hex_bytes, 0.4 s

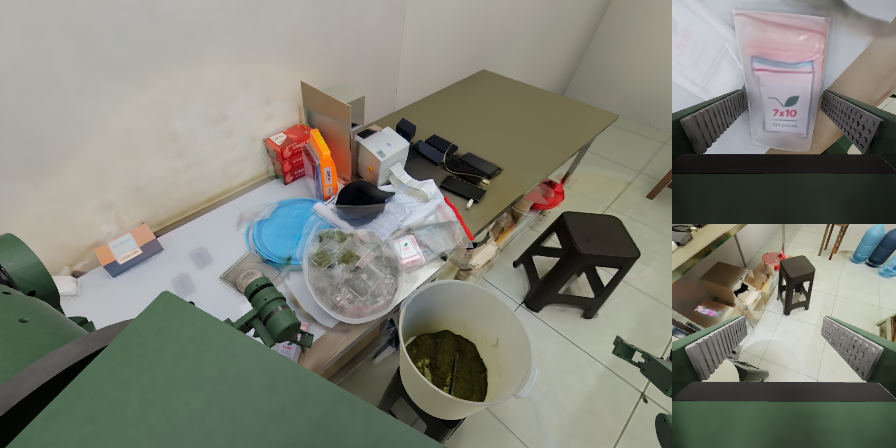R 669 747 282, 36 67 64, 87 0 -49, 85. L -160 878 355, 1 100 9, 98 0 -19, 85. Base. Head 26 48. Camera 887, -2 73 68, 100 3 0

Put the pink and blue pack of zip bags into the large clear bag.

8008008008008008000007FE7FE807800800800305800800800800800
